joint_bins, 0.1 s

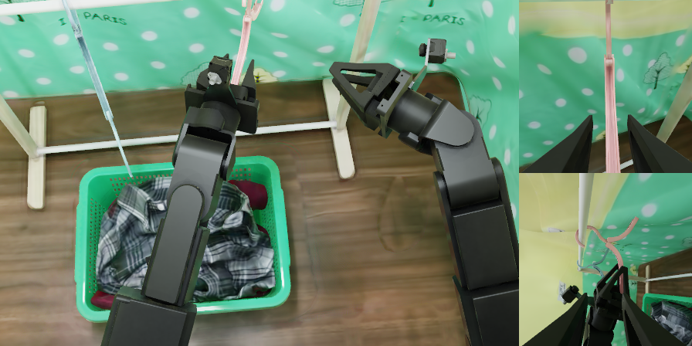R joints -24 13 7 -103 -91 -29 44, 527 -111 414, 69 72 -8, 12 -23 -97, 35. L joints 28 -1 -23 84 11 1 -28, 600 19 354, 91 -38 -15, -39 -92 0, 35. Camera 89 59 1156, 39 -5 -92, -14 -99 0

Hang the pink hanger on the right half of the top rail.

128 128 128 128 128 128 128 92 123 126 128 138 128 129 123 91
